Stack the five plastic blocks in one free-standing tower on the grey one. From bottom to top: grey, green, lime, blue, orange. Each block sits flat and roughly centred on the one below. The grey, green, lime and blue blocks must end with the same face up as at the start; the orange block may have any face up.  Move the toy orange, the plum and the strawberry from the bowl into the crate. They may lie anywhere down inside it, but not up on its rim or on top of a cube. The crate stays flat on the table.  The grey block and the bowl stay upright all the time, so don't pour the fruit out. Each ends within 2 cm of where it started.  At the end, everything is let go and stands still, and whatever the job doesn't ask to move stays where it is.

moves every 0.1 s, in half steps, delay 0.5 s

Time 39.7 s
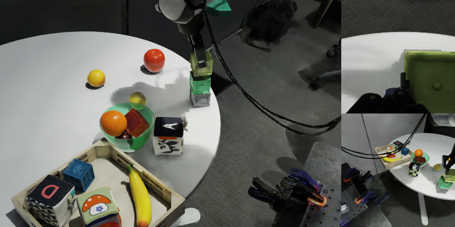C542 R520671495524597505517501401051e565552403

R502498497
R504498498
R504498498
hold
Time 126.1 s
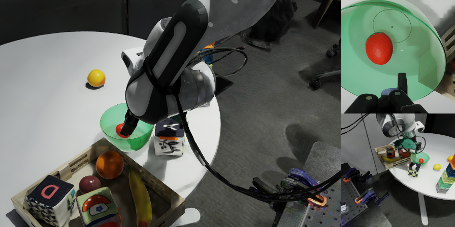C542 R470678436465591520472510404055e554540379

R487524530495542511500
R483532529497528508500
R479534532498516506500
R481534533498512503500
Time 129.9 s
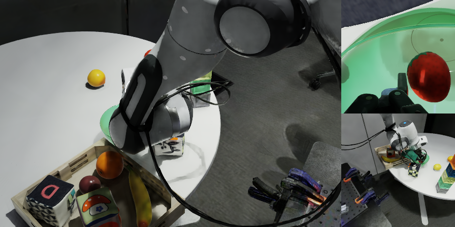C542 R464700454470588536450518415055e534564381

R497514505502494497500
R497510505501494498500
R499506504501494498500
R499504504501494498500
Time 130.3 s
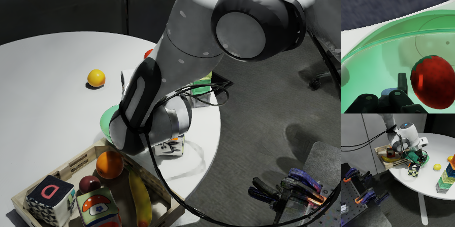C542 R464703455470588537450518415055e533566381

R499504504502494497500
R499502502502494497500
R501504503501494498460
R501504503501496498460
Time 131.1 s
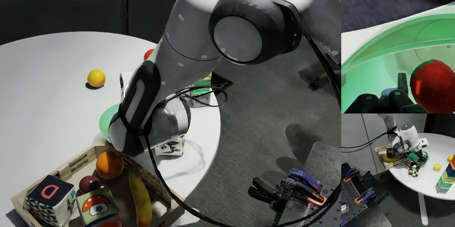C542 R463704455470588536451519415053e533567382

R501500498498500499461
hold
hold
hold
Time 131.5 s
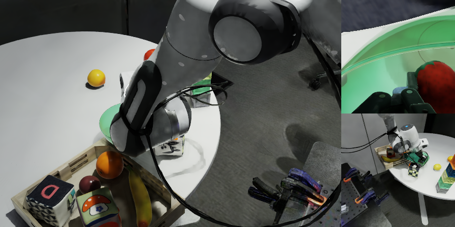C542 R463704456470588536453519414038e533568383

hold
hold
hold
hold
hold
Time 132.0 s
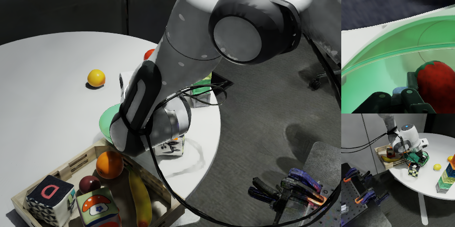C542 R463705456470588536453519414038e533568383

R511482491
R519466482
R527432474
R530402469
R529370450493506496490
R532352430487510491490
R527366410484514492490
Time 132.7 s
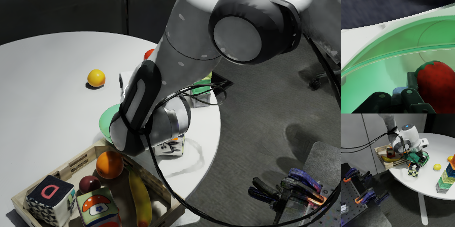C542 R463705456470588536453519414038e533566382

R521388394483516496490
R521416389485516497490
R522444392485516497490
R519458395488516497490
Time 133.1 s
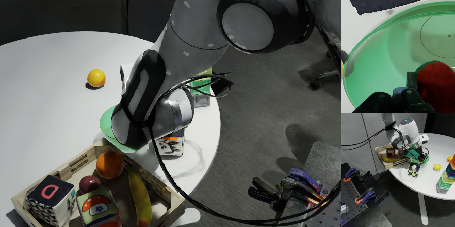C542 R466693453473590535454519414039e536557376

R514464396489514498490
R508468397489514498490
R507470396489512498490
R504470397489512498490
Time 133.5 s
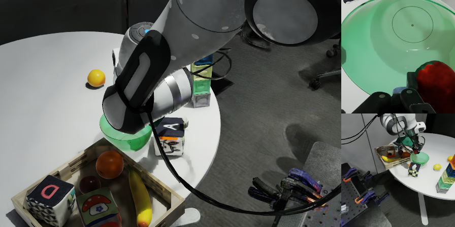C542 R466680438478593529451515414039e539545361

R506472398489512498490
R504472397489512498490
R504472397488512499490
R504474426492510502490
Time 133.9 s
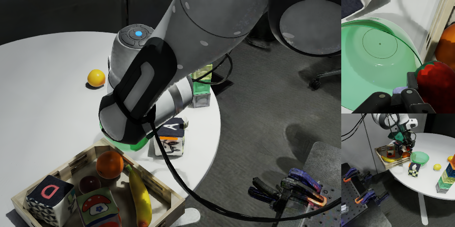C542 R466677424483595525447513416039e542541351

R504474426492510502490
R505474424493510500490
R502474410491510499490
R500476428492508502490
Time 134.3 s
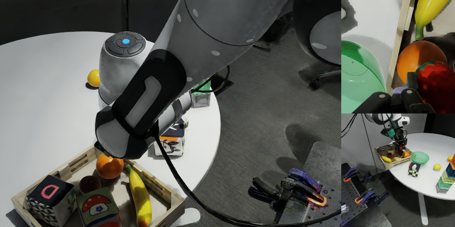C542 R466676409487597521444510418039e544538344

R496476423492508502490
R497476421490510501490
R495476410491510499490
R492482401489512498490
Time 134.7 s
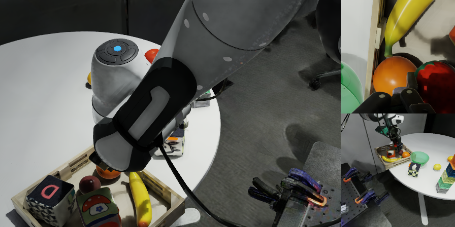C542 R466675398490598518442509419039e547536339

R487490397488512499490
R486496399487512498490
R484494430490510501490
R484512437488512499490
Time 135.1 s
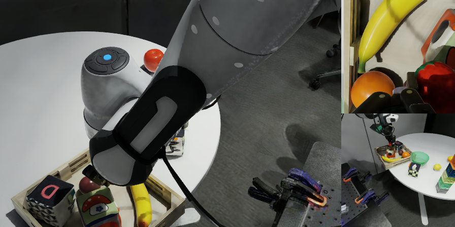C542 R465674386493599514440507420039e549535336

R485532440487514498490
R485550432483516496490
R483572450487516498490
R481586471489514498490
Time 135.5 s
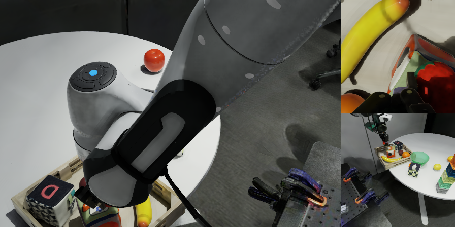C542 R465675372496599510438506422039e550535333

R480588487493512500490
R478576497496508502490
R476562501497506505490
R476550501498504506490
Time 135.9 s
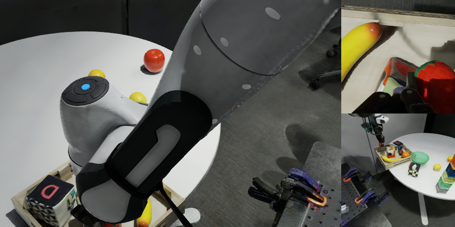C542 R466681363500600503435502424038e548537332

R477540499497504508490
R477532499499502509490
R478526500499502509490
R478524500499502509490
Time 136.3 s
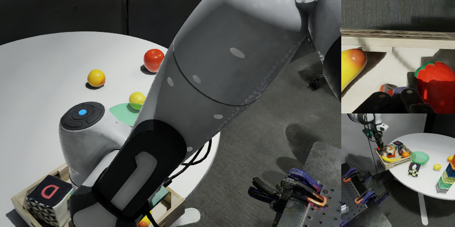C542 R467693361504600501432503427038e541543332

R481522499499502509490
R481522499500502507490
R481520499500502507490
R478516500500504507490
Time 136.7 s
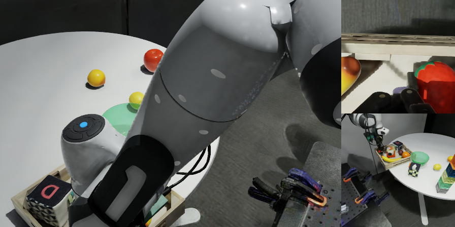C542 R467698361504600500432503427038e538547332

R478510500499504509490
R478506500499504509490
R480502501499504509490
R480500501499502509490
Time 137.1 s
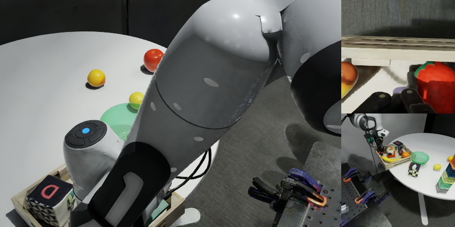C542 R467701361504600500432503427038e536548332

R480500501499502509490
R484500499498502506490
R490502501
R496502499
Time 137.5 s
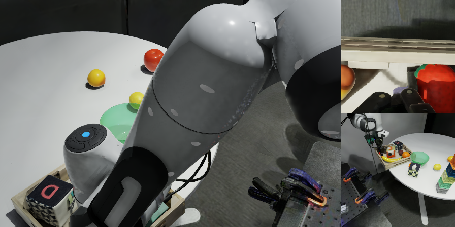C542 R467702361504600501432503427038e536549332

hold
hold
hold
hold
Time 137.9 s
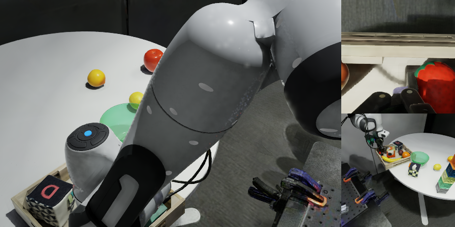C542 R465702361501600500431500428038e535549332

hold
R500498500500500500521
R500498500500500500521
R500498500500500500521
R500498500500500500515
R502500501500500500505
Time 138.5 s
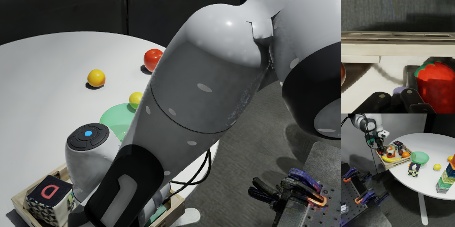C542 R465703361500600500431500428038e535550333

hold
hold
hold
hold
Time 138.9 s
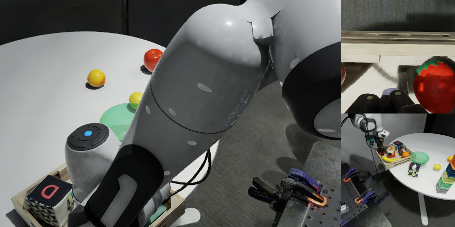C542 R465702361500600500431500428059e535550333

hold
hold
hold
R510482499
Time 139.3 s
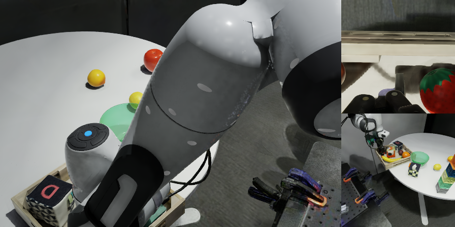C542 R465702361500600500431500428059e535550333

R516462498
R518430498
R519400496
R522364493499498497529
R525340488498500496529
R526334486498502496526
R529338486498504496516
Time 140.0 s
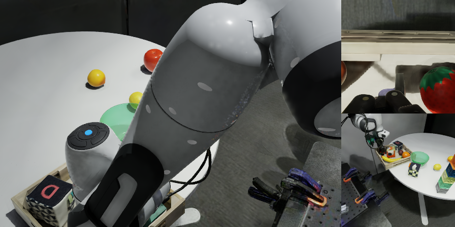C542 R464701362499600500430500428059e537548333

R523372487499504494506
R517404489499504494500
R517446492501504496500
R518474498502504494500
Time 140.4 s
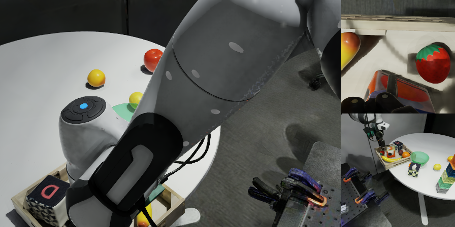C542 R463683362498600501432499427082e546539333

R520490499504504493500
R520494499504502493500
R517492499503502495500
R517492499503502495500
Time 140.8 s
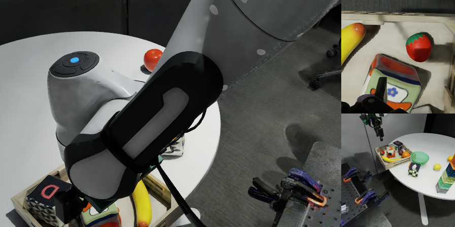C542 R462666361498600499432497427088e555531336

R514492500
R511492498
R507492497
R504494498
